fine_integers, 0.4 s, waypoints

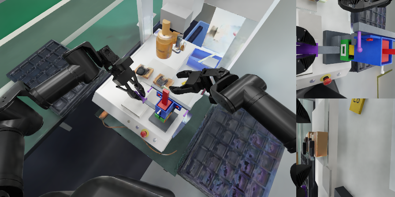R 568 -22 90, 20 75 -63, -96 27 0, 74. L 450 105 95, -29 -70 -65, -92 39 0, 16. Camera 160 -9 711, 42 12 -90, 26 -96 0
56802,-2234,9014,-14248,18717,6763,7384,44954,10522,9479,13041,-19622,5990,1583

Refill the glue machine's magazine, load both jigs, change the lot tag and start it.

57099,-1075,6371,-14243,18730,6812,7128,44942,10517,9485,13032,-19628,5996,0
